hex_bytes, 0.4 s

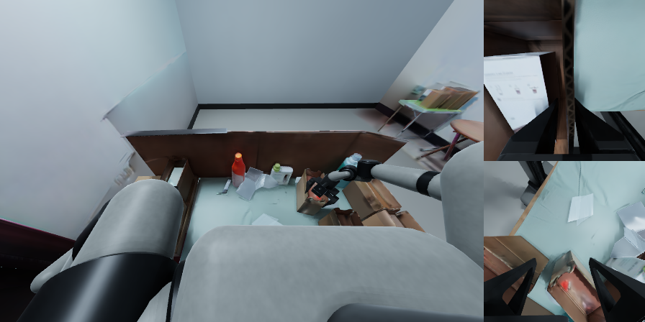R 357 593 319, -29 93 -22, -58 1 81, 89. L -341 683 276, 0 100 1, 100 0 2, 25. Base. Camera 863, 1 72 69, 100 -1 0

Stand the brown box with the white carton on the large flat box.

8008008008008008000128417FC5BB7E68B07EAB59800800800
